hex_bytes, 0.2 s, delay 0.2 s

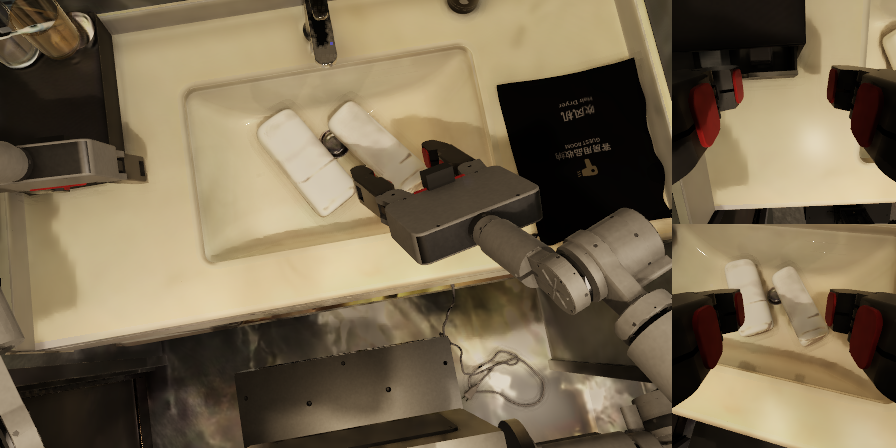R 100 999 283, -28 82 51, 93 10 36, 106. L -388 1006 268, -2 98 21, 100 1 7, 106. Camera 1536, 0 98 18, 100 0 0

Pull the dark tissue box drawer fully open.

80080080080080080000B7F37FC816800800800000
